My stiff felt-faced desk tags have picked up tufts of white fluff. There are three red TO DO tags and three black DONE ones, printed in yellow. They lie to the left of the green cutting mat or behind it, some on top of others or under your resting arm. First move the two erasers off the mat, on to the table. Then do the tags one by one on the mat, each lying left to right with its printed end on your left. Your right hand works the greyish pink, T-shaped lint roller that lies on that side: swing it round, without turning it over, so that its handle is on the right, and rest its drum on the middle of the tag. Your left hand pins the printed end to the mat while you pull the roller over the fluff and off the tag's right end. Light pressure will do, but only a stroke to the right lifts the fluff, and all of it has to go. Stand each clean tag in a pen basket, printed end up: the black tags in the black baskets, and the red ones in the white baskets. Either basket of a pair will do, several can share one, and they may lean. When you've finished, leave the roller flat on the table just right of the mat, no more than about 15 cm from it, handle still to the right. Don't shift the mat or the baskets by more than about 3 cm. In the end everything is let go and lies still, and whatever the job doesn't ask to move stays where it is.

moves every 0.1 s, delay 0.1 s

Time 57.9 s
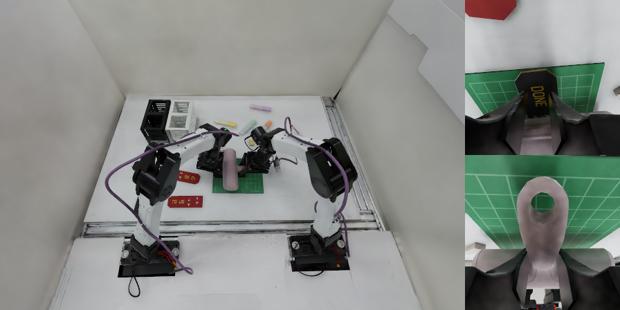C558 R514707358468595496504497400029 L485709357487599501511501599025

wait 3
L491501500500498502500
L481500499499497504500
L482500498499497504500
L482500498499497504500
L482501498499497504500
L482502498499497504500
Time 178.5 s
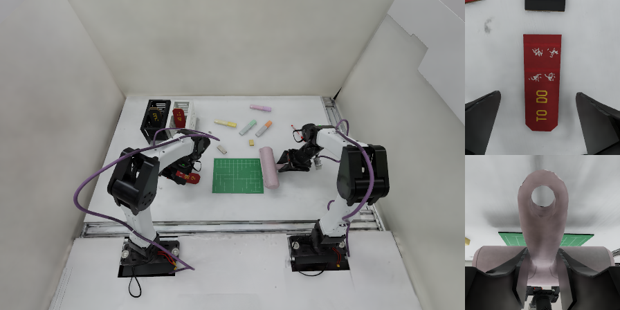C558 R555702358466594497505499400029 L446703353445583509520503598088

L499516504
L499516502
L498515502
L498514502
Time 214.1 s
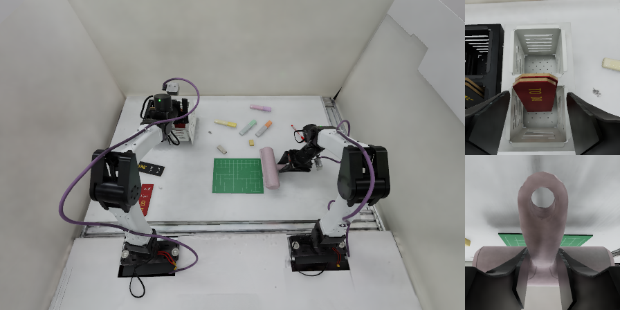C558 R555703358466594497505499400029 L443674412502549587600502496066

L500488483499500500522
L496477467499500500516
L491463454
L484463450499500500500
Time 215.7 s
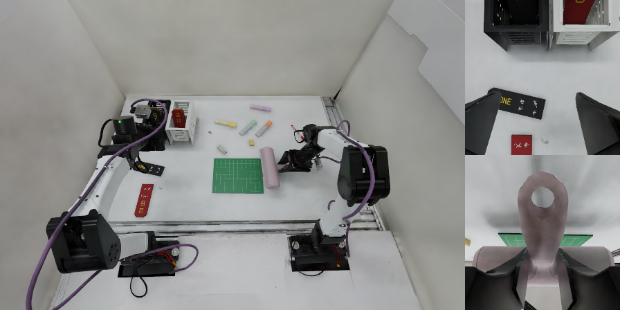C558 R555703358466594497505499400029 L424670371501564577600501498088

L488526453488503500500
L488525454489502500500
L488527454488502499500
L489528454488503499500
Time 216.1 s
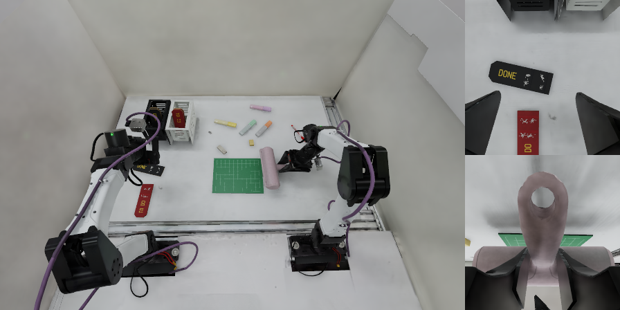C558 R555703358466594497505499400029 L419676359500570572600502498088

L490529455488503499500
L492533456488503499500
L493534457488504499500
L494534460488504498500
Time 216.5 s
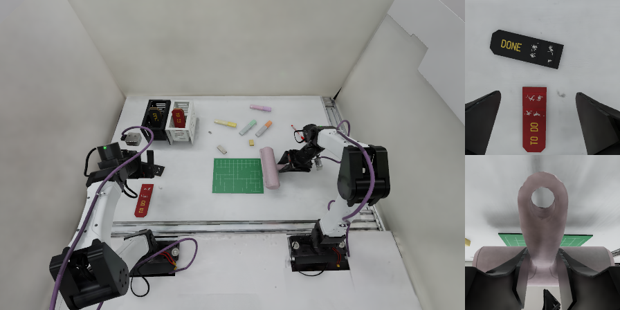C558 R555703358466594497505499400029 L415684347500575566600502499088

L495532465489504498500
L498529471491504498500
L500525476492504498500
L501521480493503498500
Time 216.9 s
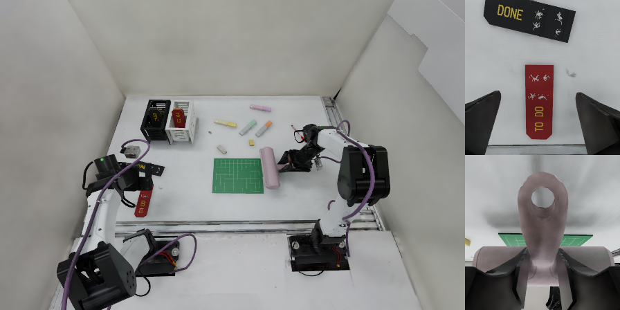C558 R555703358466594497505499400029 L412692339500580560600502498088

L501514485495503498500
L502512487496503498500
L502511488496502498500
L502511489496502498500
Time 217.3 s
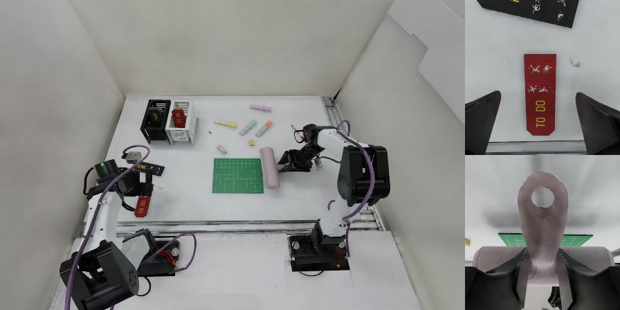C558 R555703358466594497505499400029 L411697335501583557600502497088

L501511490496502497500
L501511490496501497500
L501511490497501497500
L502511491497502497500
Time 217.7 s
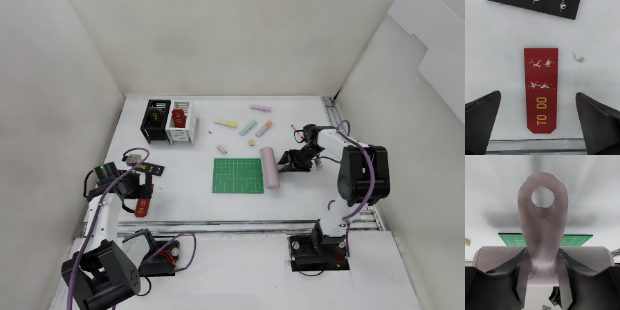C558 R555703358466594497505499400029 L411699333501584555600502497088

L502508493497502498500
L502504496498502498500
L503503497498502498500
L503503497498501498500
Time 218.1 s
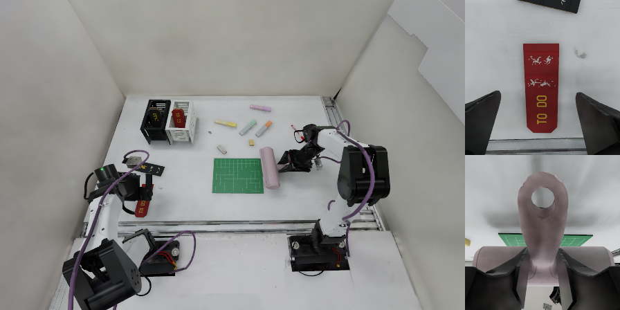C558 R555703358466594497505499400029 L411701331501584554600501496088

L503503497498501497500
L503503497498501497500
L503503497498501498500
L502502497
L502501497
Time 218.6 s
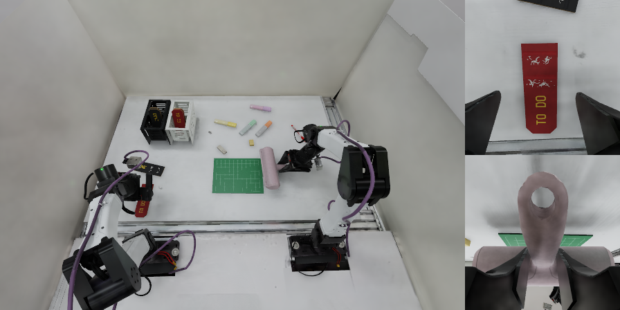C558 R555703358466594497505499400029 L411701331502584554600500495088

L502501497
L501500498
hold
hold
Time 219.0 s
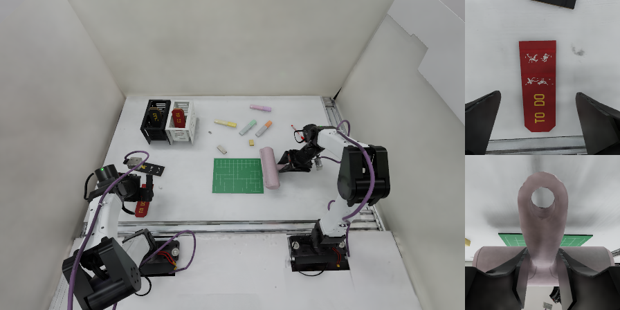C558 R555703358466594497505499400029 L412702331503585553600499495088

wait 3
L500506500
L500512500501499500500
L500513500
L499514500501498500500
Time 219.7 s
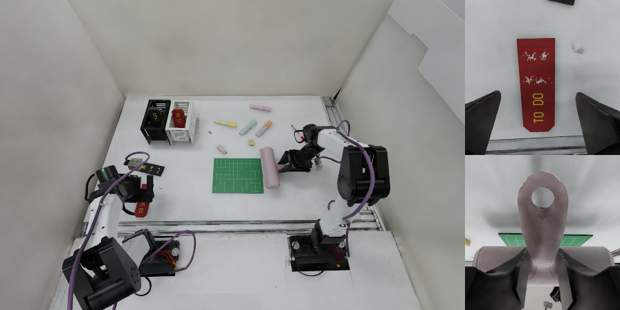C558 R555703358466594497505498400029 L412703330504586552600499495088

L498512503
L498513503502497501500
L498513502501497500500
L497509503501497501500
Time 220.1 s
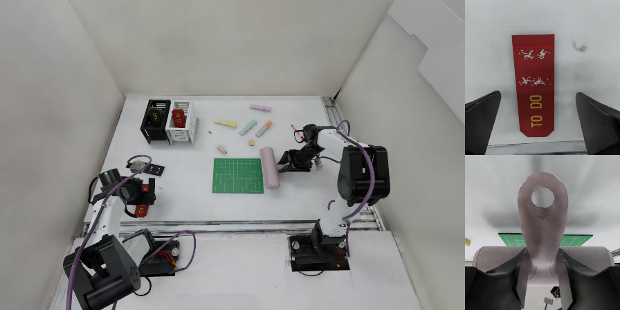C558 R555703358466594497505498400029 L413707329504586552600499495088

L497508504501497501500
L497509503501497501500
L498511502501497501500
L498509501501497500500
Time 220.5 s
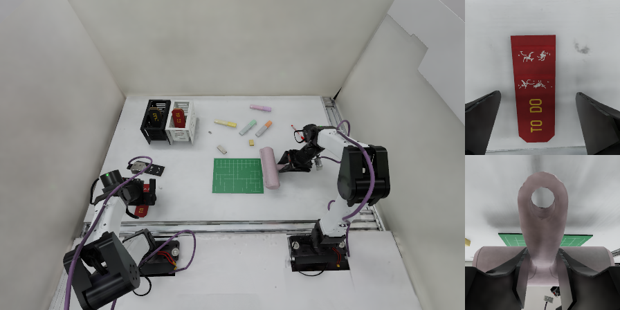C558 R555703358466594497505498400029 L412709329503585552600499495088

L497505502501497501500
L497502503501497501500
L497502502501497501500
L497502502
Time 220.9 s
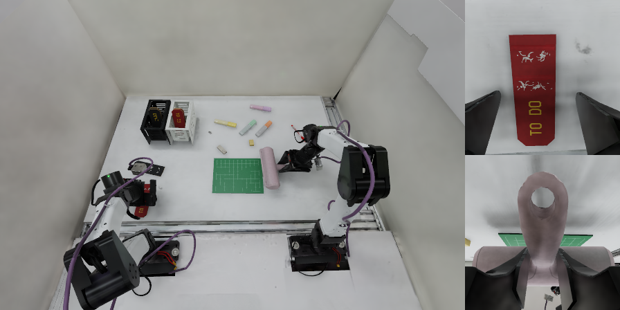C558 R555703358466594497505498400029 L413710329503585552600499496088

L497502501
L498502501
L498502500
L499502500
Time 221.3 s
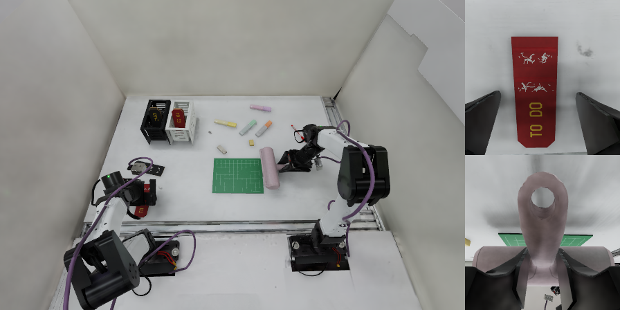C558 R555703358466594497505498400029 L412710330502585553600499497088

hold
hold
hold
hold
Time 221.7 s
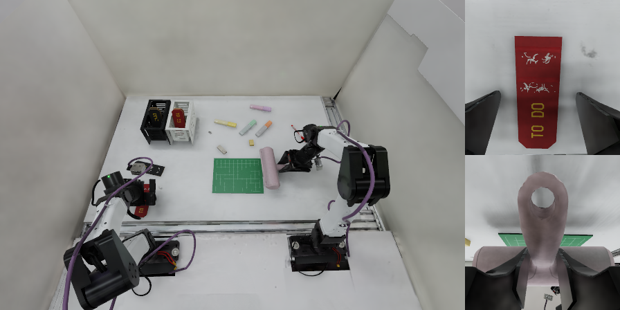C558 R555703358466594497505498400029 L411711330501585553600500499088

hold
L500500499500501500460
L500500499500500500460
L500500499500501500463
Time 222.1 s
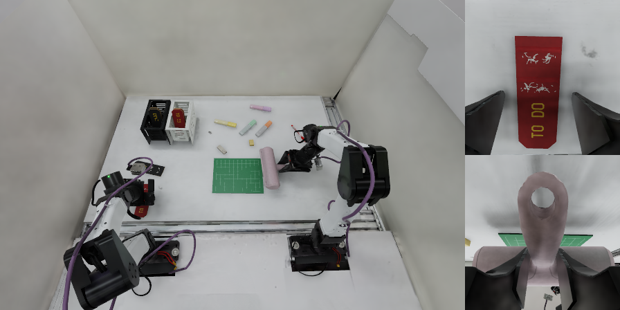C558 R555703358466594497505498400029 L411711330501585553600500499078

L501500500500501499490
L501500500500501500491
L502500500500501499491
L502500500500501499491
L501492500
L501484500
L511472503500508499490
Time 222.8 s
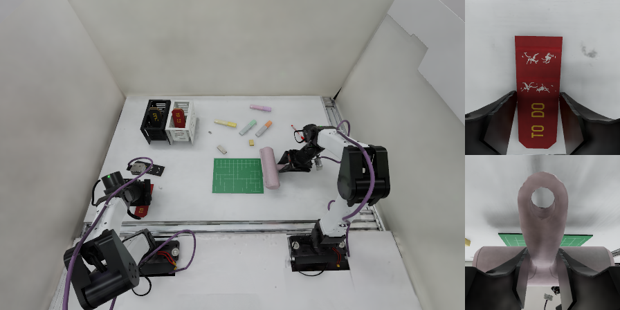C558 R555703358466594497505498400029 L412711329501585553600500499049

L520461507500514500490
L532461512501520500490
L542468512501522499490
L540480507499519499490
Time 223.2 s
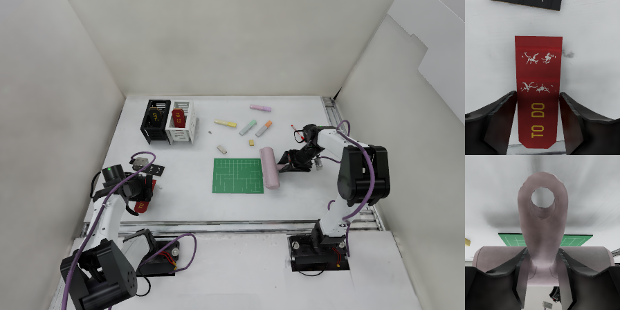C558 R555703358466594497505498400029 L417702332507585553599501487049

L540486507499518499490
L540487511500517499490
L536489513501515499490
L538490515501515499490
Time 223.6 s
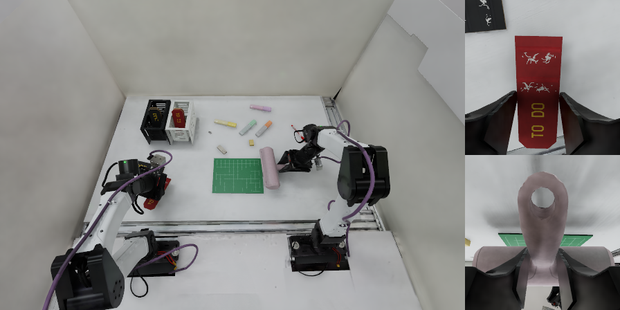C558 R555703358466594497505498400029 L429700333517585549594500467049

L538490517502514499490
L535489519503513499490
L538488522504514499490
L539488523505514499490
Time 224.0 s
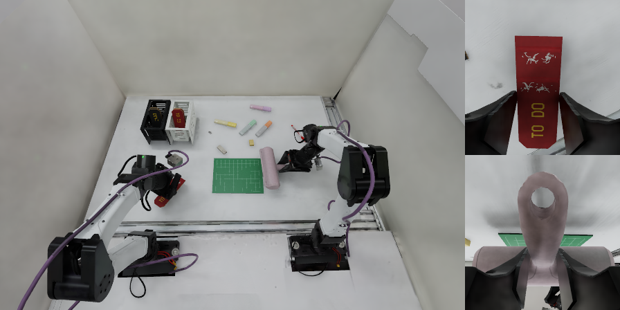C558 R555703358466594497505498400029 L443701335528587541585497447049

L537488523505513499490
L540488524505515498490
L541488524505515498490
L540488524505515498490
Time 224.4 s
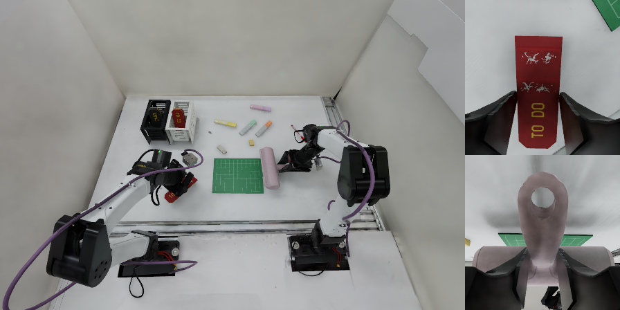C558 R555703358466594497505498400029 L453701337534587536576497435049

L544487523505517497490
L546487522505519497490
L543487521505518497490
L546488520505519497490
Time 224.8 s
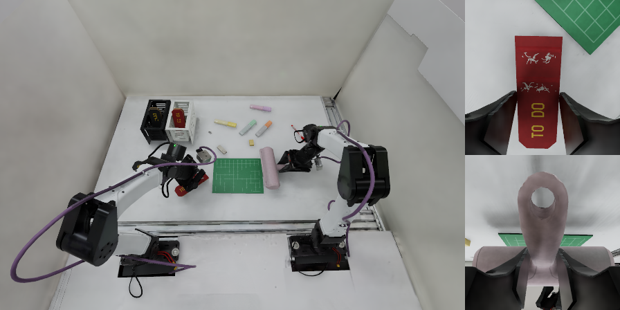C558 R555703358466594497505498400029 L465701342539587529563497423049

L547489520504520496490
L544489519504519496490
L546490518503520496490
L547490516503520497490
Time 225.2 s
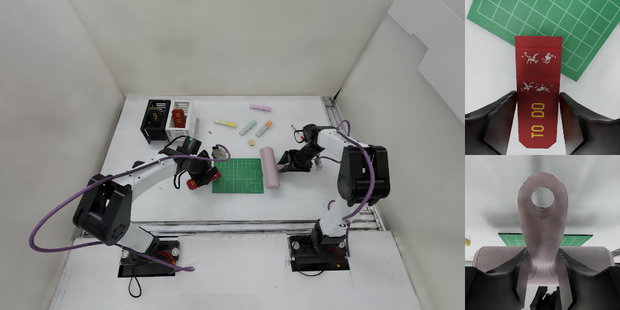C558 R555703358466594497505498400029 L478701347545587522548498412049

L545490514503519497490
L545493512502520497490
L544497510500521498490
L540498509500520498490
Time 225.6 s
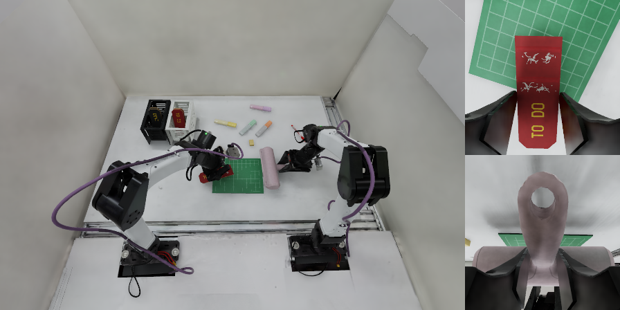C558 R555703358466594497505498400029 L491700352549586516532499405049

L540502508500520498490
L535504504499519498490
L531502504499516498490
L526503503499514498490
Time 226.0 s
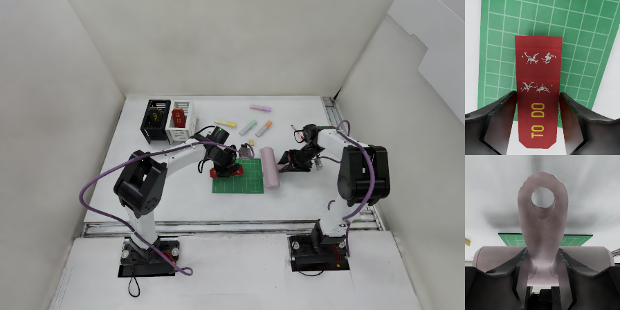C558 R555703358466594497505498400029 L500703355551586508517499401049

L521503501499513498490
L518502500500511498490
L513503500500508498490
L509503498499505498490
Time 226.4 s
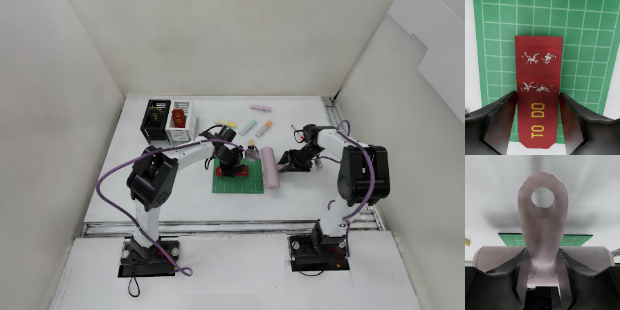C558 R555703358466594497505498400029 L507706356552586501505499400049

L507501499499504498490
L507501500500503497490
L506503500500502497490
L507501501500502497490
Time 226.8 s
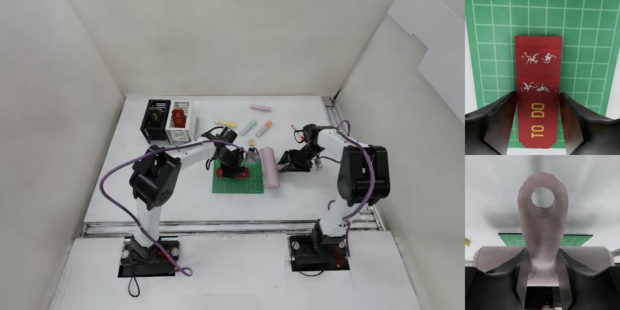C558 R555703358466594497505498400029 L507708356551586500502498400049

L506503499499502498490
L505506498
L504505498
L505503498499502498490
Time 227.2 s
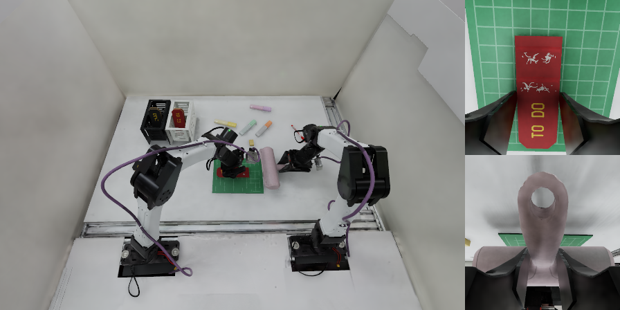C558 R555703358466594497505498400029 L507709356551586500502499400049

L505500498500502497490
L504500498499502498490
L504500497
L504500497
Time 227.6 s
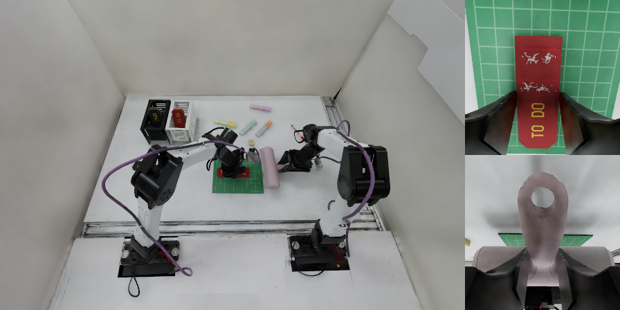C558 R555703358466594497505498400029 L508710357552585500502499400049

L503500497
L503500498
L502499498
hold
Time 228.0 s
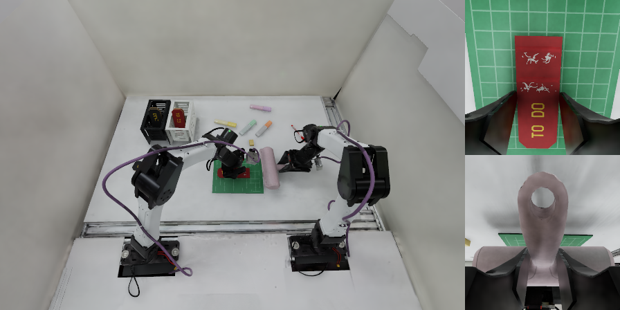C558 R555703358466594497505498400029 L508710356553585499501498400049

hold
hold
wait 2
L500499501500500500520
L500498501500500500520
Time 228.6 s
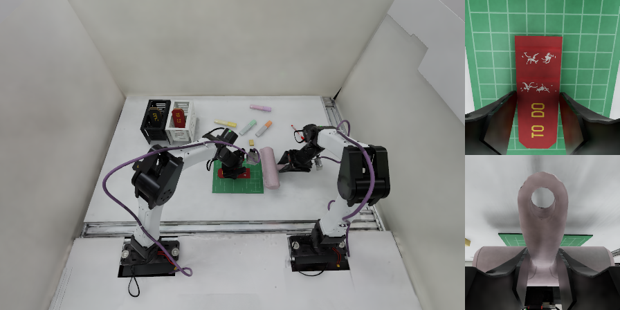C558 R555703358466594497505498400029 L508710356553585498500498400050

L500492501500500500517
L500485501
L493476502501498506500
L485470501501497512500
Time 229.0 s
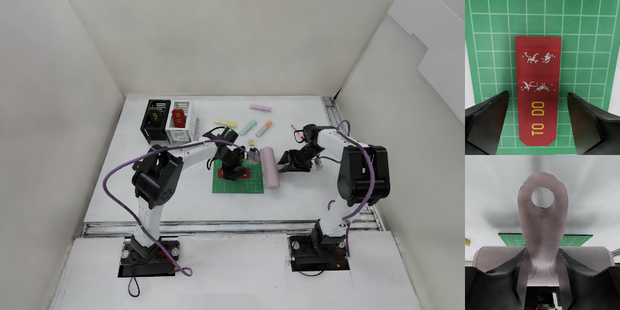C558 R555703358466594497505498400029 L509708356553585497500497400068

L477474501502496519460
L469484501502495525460
L463495499501494529467
L459502499500494532494
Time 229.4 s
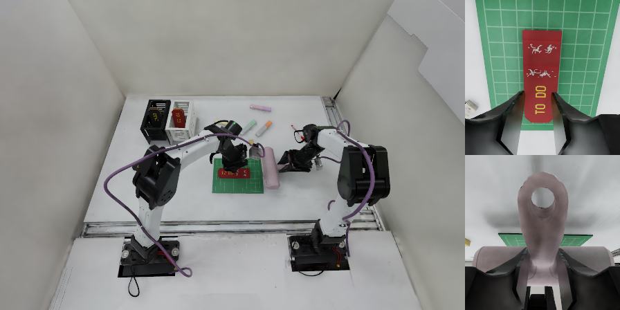C558 R555703358466594497505498400029 L507700357542591499502498400029

L457507499500493534500
L456507499500493534500
L456503499501493534500
L457500500501492534500
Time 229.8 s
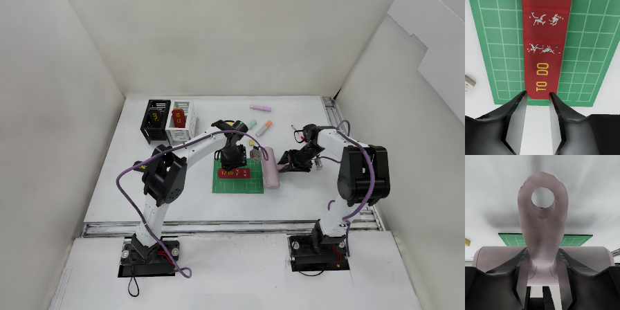C558 R555703358466594497505498400029 L500702357518598500505499400025

L457499501501492534500
L456498500501492534500
L463498499503470527500
L470496498506448519500
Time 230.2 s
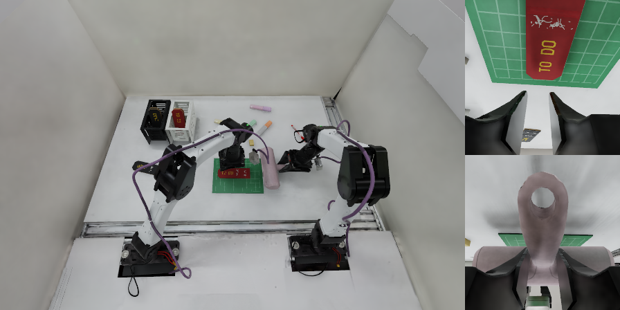C558 R555703358466594497505498400029 L493703358493600499510500401025

L478494498510429512500
L483494498513419508500
L483495500514413506500
L483497502514410505500
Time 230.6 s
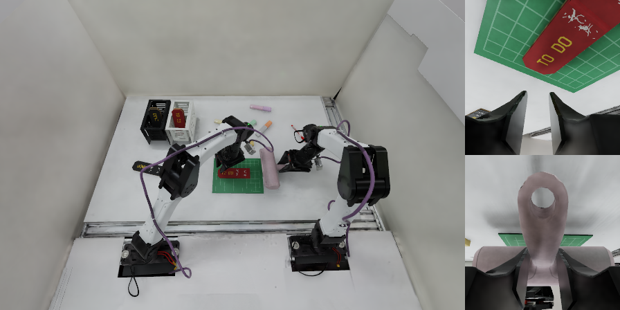C558 R555703358466594497505498400029 L491702356485599498561507421025

L486498503515409505500
L488497503515409505500
R490499500 L488496502516409505500
R480499500 L490491505518409504500
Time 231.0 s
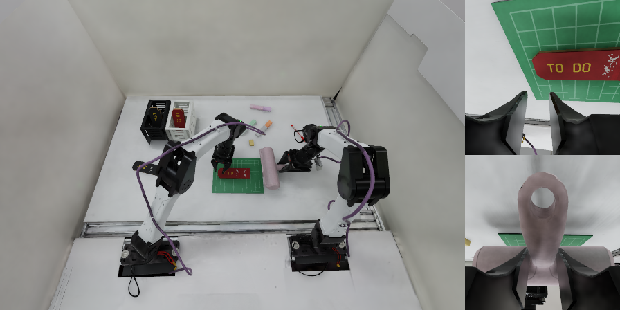C558 R555703358466594497505498400029 L489705356484598493598515490025

R467498501 L491486509520413503500
R456497502 L492483513521418503500
R458497504 L492486514519431503500
R458496508502503500490 L490490514517434504500
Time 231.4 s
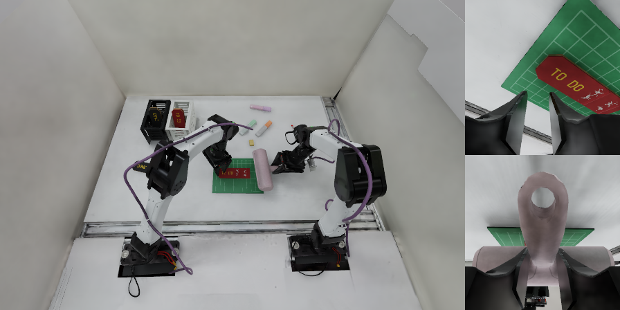C558 R546703356467594494507496400029 L489704354486599492577516562025

R457495511503504500490 L488492513516435504500
R458495513503504500490 L487492511515438504500
R457497513503504500490 L487495511513454504500
R462499513503504500490 L488498511511471504500
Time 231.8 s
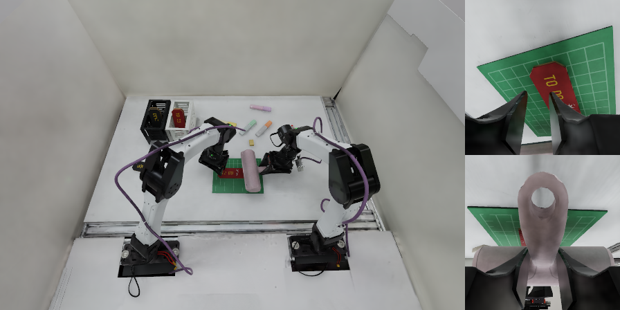C558 R534702355467594493508496400029 L489704355487599494532510594025

R467501513503504500490 L488501509509484504500
R477500513504504500490 L487501507507491504500
R480501514504504500490 L487500505506494504500
R483501514505503500490 L487499506506496504500
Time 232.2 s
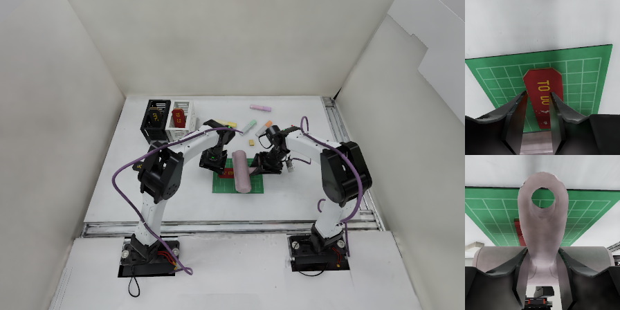C558 R525703354467594492507494400029 L489706356488599495516507599025

R482503513505502499490 L487500505505497505500
R482503512505501499490 L486500504505497505500
R485501513505502499490 L486500503505497505500
R486501514505502500490 L486502503504497505500
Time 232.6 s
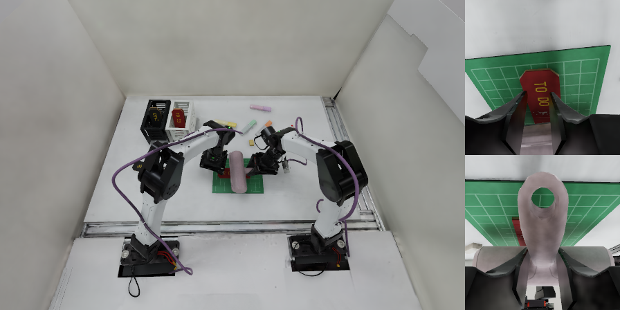C558 R522704354467594492506494400029 L489707357489599496515505599025

R487502514505502500490 L486501503504497505500
R487503513505501500490 L486501504505497505500
R487502512505501500490 L486502503504497505500
R489500512506501500490 L485501502504498506500
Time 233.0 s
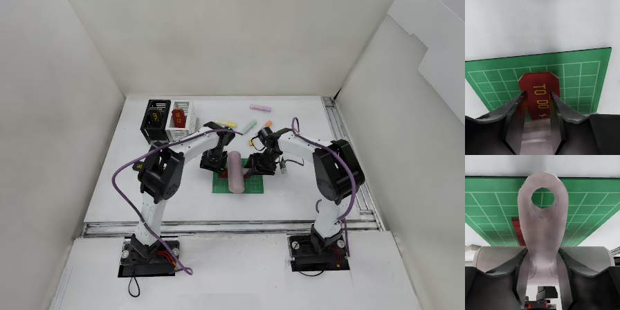C558 R519705354467594492505493400029 L489708357489599497515505599025

R491498513506501500490 L486498503504498506500
R493497513506501500490 L486498502504498506500
R494497513505501500490 L485498502504498506500
R494497512505501500490 L485498502504498506500
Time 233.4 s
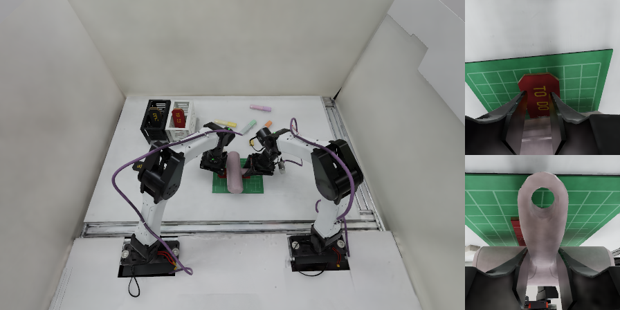C558 R518706354467594492505494400029 L489709357489599497515505599025

R494498512505501500490 L487497502503498505500
R495498510505501500490 L491494504504498503500
R497500507503500500490 L495493504503499501500
R499500504 L496494502
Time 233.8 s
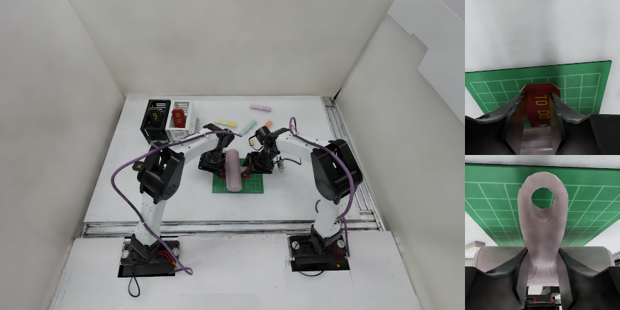C558 R517705357467594496505497400029 L486709357485599499513503599025

R500500502 L498498501
L498501500
L499503500
L499502500
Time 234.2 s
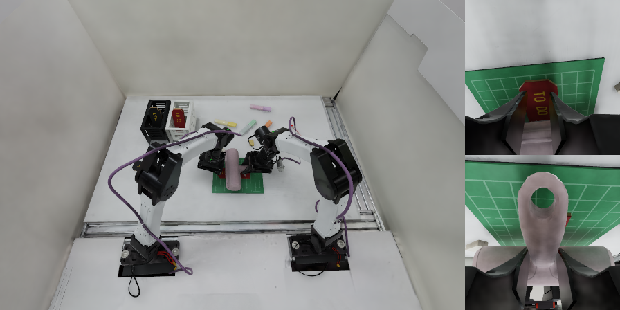C558 R517705358467594497505498400029 L486708357485599501513501599025

L499502500
L500502499
L501502499
L501502498
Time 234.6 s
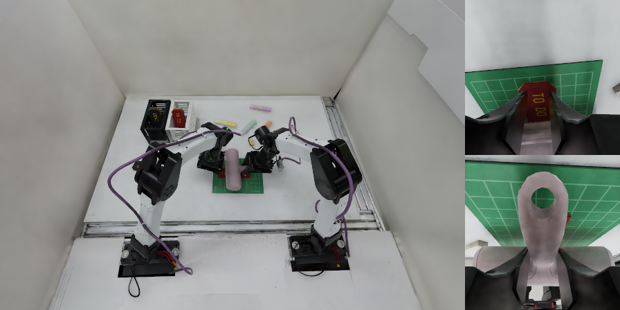C558 R517705358467594497505498400029 L485708358485599501512501599025

L501502498
L501502498
L502505498
L502507497
L502510497
L501514497
L500517498
L499519499
R500504500 L500519500
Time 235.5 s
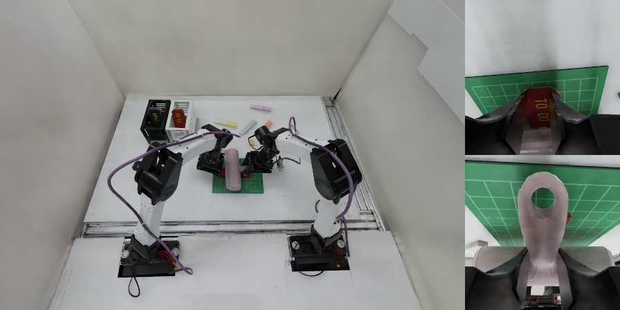C558 R517705358467594497505498400029 L484710357484599500512502599025

R500509499 L500518501
R500513499 L500518501
R500517499 L500518501
R502520498499500498490 L500518501
